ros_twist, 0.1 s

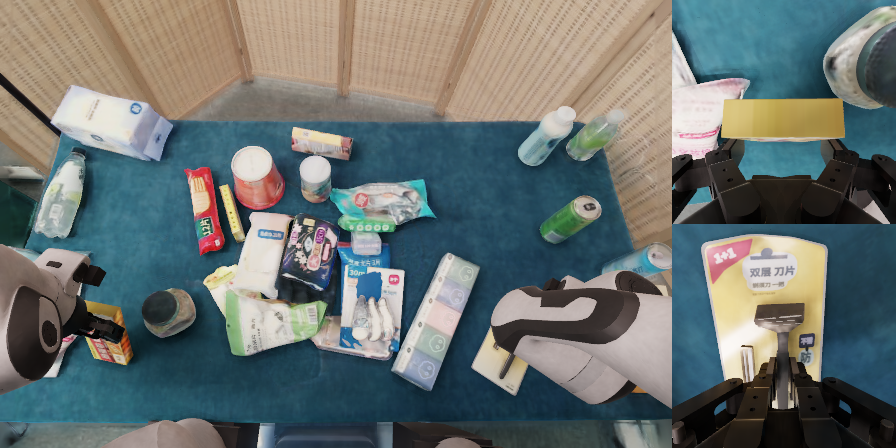R 242 -379 27, -13 5 -99, -50 -86 2, 10. L 208 433 102, -11 2 -99, -14 -99 0, 69. Camera 147 2 851, 38 1 -93, 6 -100 2

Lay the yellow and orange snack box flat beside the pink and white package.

right_twist: {linear: {x: -0.004, y: -0.001, z: -0.005}, angular: {x: 0.00, y: 0.00, z: 0.00}}
right_gripper: {position: 0.000}
left_twist: {linear: {x: 0.004, y: -0.001, z: 0.003}, angular: {x: 0.00, y: 0.00, z: 0.00}}
left_gripper: {position: 0.069}
